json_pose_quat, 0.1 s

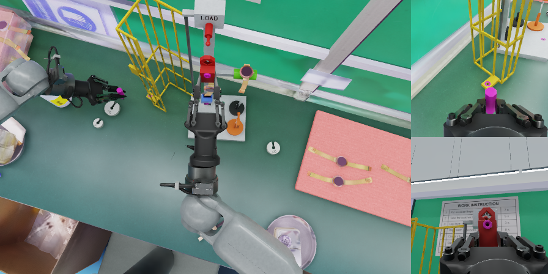R 553 -66 438, 88 22 42, 22 -97 5, 30. L 570 230 95, 35 -62 -70, -87 -50 0, 17. Camera 295 -137 997, 23 7 -97, 28 -96 0
{"right": {"position": [0.553, -0.066, 0.438], "rotation": [0.081, -0.533, -0.082, -0.839], "gripper": 0.030}, "left": {"position": [0.570, 0.230, 0.095], "rotation": [0.195, 0.797, -0.463, 0.335], "gripper": 0.017}}

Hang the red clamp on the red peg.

{"right": {"rotation": [0.081, -0.532, -0.081, -0.839], "gripper": 0.000}, "left": {"gripper": 0.000}}
